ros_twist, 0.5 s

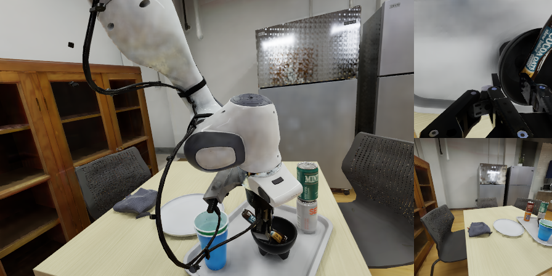R 430 -320 106, 24 -3 -97, 96 -15 24, 30. Camera -18 -347 464, 92 31 -23, 29 -95 -12

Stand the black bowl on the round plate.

twist: {linear: {x: 0.014, y: -0.001, z: -0.058}, angular: {x: 0.00, y: 0.00, z: 0.00}}
gripper: {position: 0.030}
